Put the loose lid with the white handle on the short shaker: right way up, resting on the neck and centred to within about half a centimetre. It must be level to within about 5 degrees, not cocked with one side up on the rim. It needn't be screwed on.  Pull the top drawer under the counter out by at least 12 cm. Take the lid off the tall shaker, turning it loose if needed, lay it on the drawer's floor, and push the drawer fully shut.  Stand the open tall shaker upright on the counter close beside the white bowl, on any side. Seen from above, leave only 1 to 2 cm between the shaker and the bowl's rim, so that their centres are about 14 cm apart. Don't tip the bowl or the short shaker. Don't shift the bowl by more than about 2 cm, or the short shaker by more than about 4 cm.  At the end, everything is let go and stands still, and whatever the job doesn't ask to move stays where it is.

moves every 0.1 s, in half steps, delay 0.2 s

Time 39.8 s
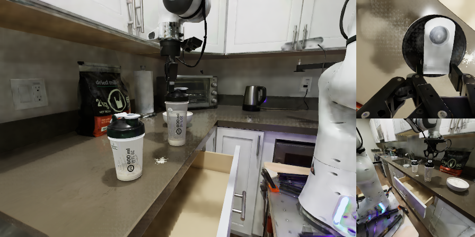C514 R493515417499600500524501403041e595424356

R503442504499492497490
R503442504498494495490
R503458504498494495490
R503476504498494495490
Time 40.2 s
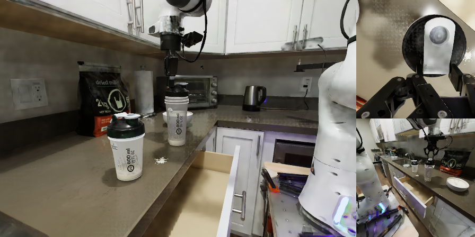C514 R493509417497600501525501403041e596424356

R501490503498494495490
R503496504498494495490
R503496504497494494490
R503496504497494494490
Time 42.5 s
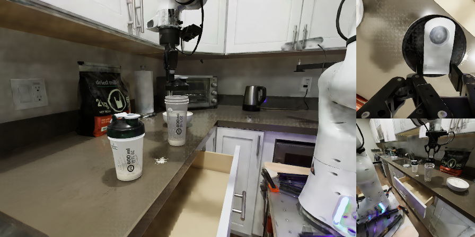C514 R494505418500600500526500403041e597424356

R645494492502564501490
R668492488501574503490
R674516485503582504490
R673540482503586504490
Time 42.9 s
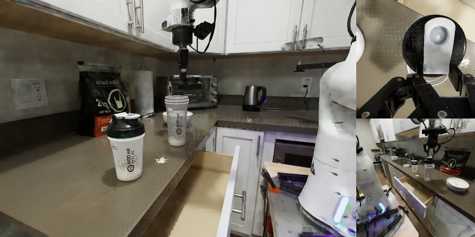C514 R510504420502600499498499400041e607424351

R629594481503576504490
R583640481503564504490
R538672489504552505490
R515690492505546503490
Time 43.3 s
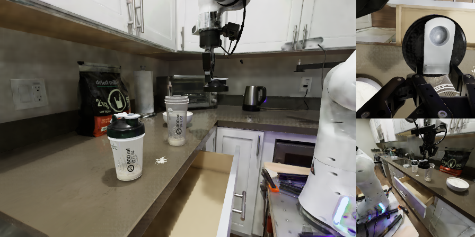C514 R532511418501600498461499408041e619426343

R505692498505538503490
R503690504504532502490
R499688506504522502490
R498688508502516501490
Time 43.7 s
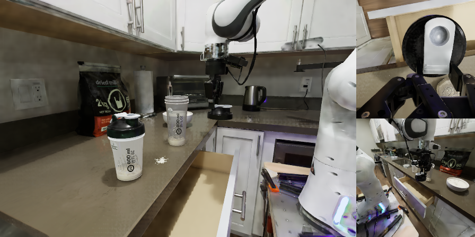C514 R535538417500600499445499416041e616425344

R498690508502510501490
R498690508500508500490
R496690507500508500490
R494688506500506500490
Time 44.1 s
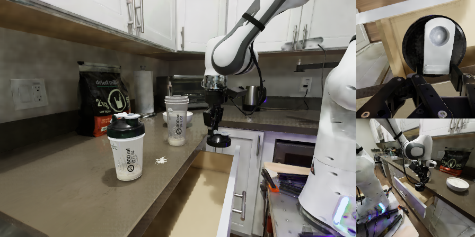C514 R535564417500600500442500418041e601424355

R494668506
R495650509
R494616511
R491590513
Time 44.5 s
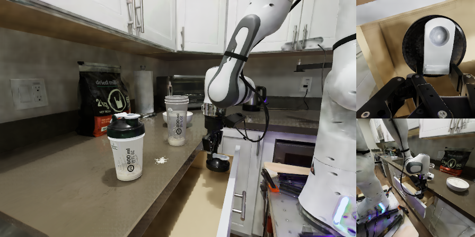C514 R536588416501600500441500420041e581429369

R491568516
R495554518
R497538514
R498524512
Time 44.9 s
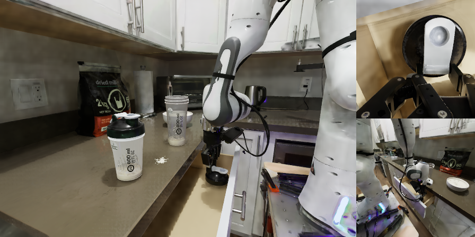C514 R535599416502600499441500419041e570435377

R497514510
R497510510
R498508508
R500508509
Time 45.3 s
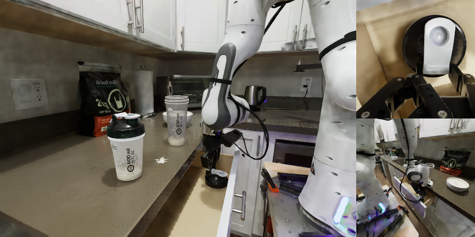C514 R535601416502600499441500419041e567437379

R501508507501504503515
R503506504501502503515
R501504503500502500515
R500500500500500500509
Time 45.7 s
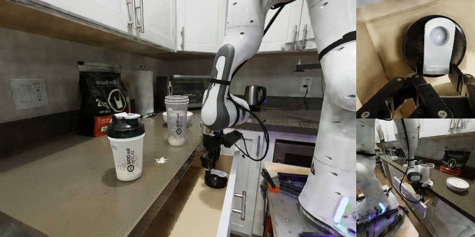C514 R535602417500600500440500420048e567437380

hold
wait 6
R500478500
R500456500
R503416499
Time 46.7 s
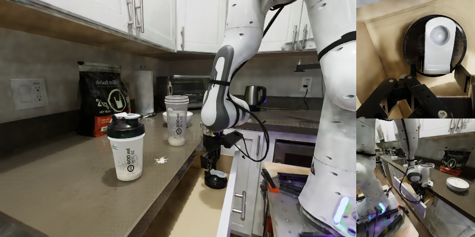C514 R534602418500600500440500420057e568437379

R505380496
R509352491495500502500
R518336487494500503500
R548352494479488514500
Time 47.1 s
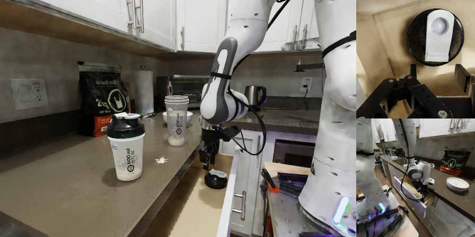C514 R533591420500600500441500419057e575432373

R574374501466478525500
R604408508455470537500
R620432513450464546500
R637454508458474552460
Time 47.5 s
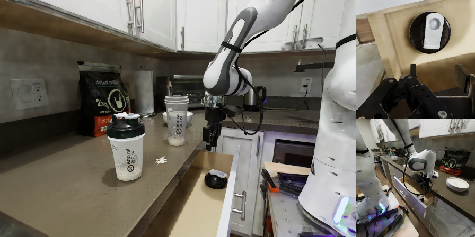C514 R539573422493599488448486416057e592425365

R646468503468484555460
R645486492481498553460
R640498480487508550460
R602532475492510536465
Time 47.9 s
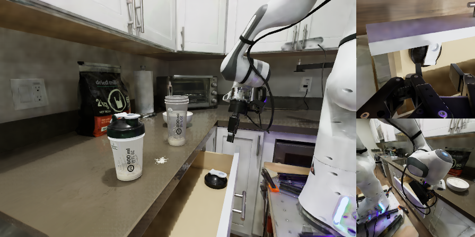C514 R561569424470590469463459417035e602425365

R566562474495508527475
R529592479495502513484
R513616484495498502493
R498608495492494494500
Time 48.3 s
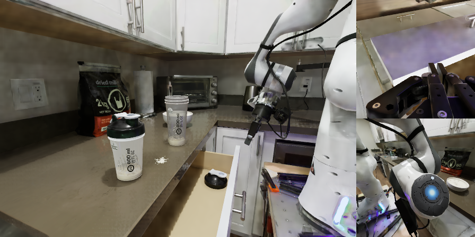C514 R573573423451582471467452419000e602426369

R485592508493494492500
R466560520495494493500
R454534527495496497500
R435516533497502505500
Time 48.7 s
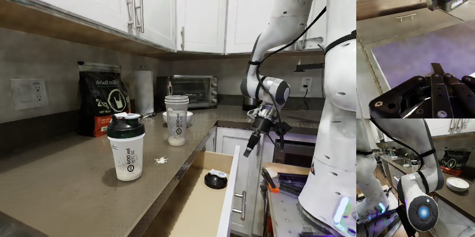C514 R570586422452583470467451419000e589430381

R421506537501506512500
R398500545504510518500
R387498550505512521500
R381496552504512522500
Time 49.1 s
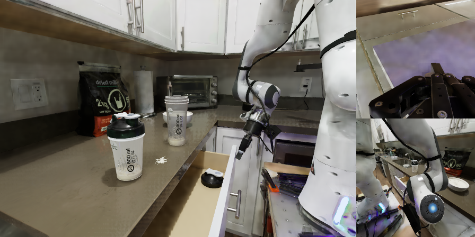C514 R561589426450582471467451419000e582434385

R380496554504512522500
R388496551504510522500
R395496548505510521500
R417496540503508515500
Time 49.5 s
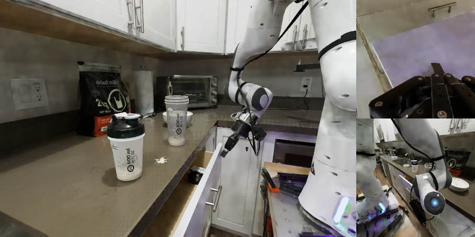C514 R545589432441577478467451419000e577436387

R436496531500504509500
R453496525499502506500
R462498520
R465500520
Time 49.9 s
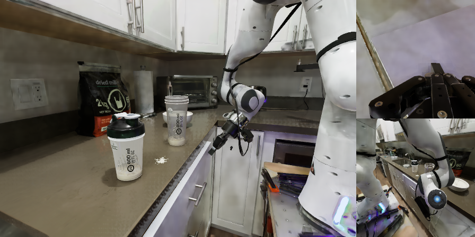C514 R535588437436575481468452419000e574438388

R463500519495502502500
R469500515495504502500
R476500515495504502500
R483500511495504502500
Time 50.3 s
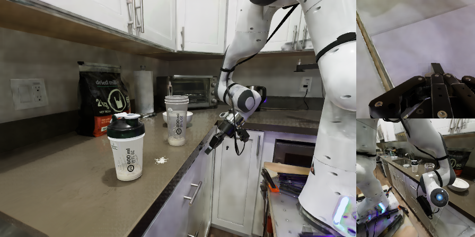C514 R532589438436574481469452418000e573439388

R488500509493504501500
R489500508493504501500
R489500508493504501500
R492500507495504502500
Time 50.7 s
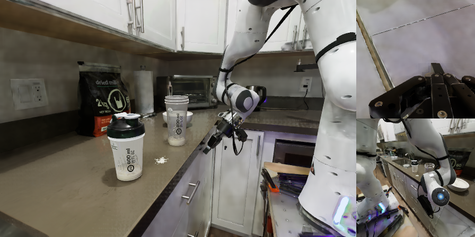C514 R531589439436574481469452418000e572439389

R493498505
R493498505
R493496505
R493496505
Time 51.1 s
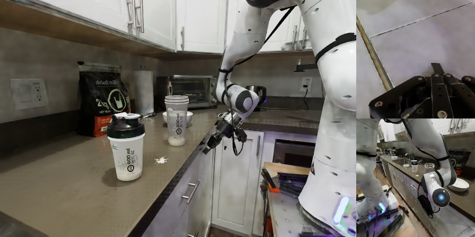C514 R530589439435574481467450420000e572440389

R493496505
R493496505
R493496505
R493496505
R493496505
R510486499
R528474490
R542448482502498496500
R556424471506494494500
R550382457509488487500
R540350442515484481500
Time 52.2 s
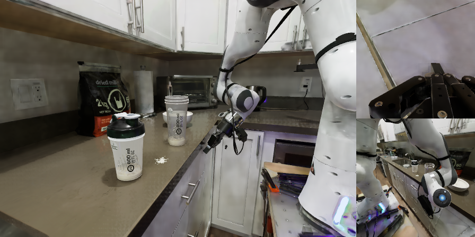C514 R532586440436574480468450420000e575437386

R525326432519480474535
R513310425523478474535
R511308424526478473531
R513314425527478476523
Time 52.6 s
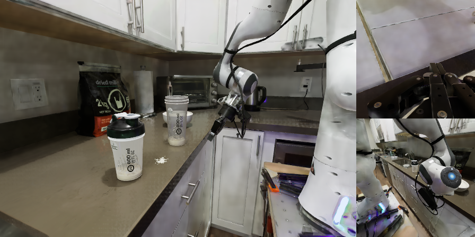C514 R535565437449583477471458414012e591428372

R510324426529478475514
R507334424528476474506
R487352418526474469500
R467368418525472466500
